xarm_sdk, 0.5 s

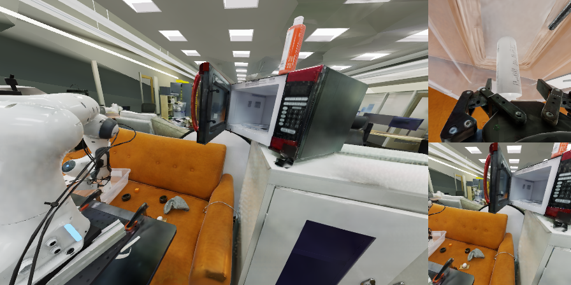R 465 532 126, 58 28 -76, -42 91 1, 85. Camera -125 -471 811, 92 19 -34, 23 -97 8
arm.set_servo_cartesian([464.7, 531.5, 126.0, 179.1, 40.1, -155.6])
arm.set_gripper_position(843)

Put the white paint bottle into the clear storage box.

arm.set_servo_cartesian([415.0, 504.7, 219.4, 179.8, 40.1, -154.9])
arm.set_gripper_position(850)
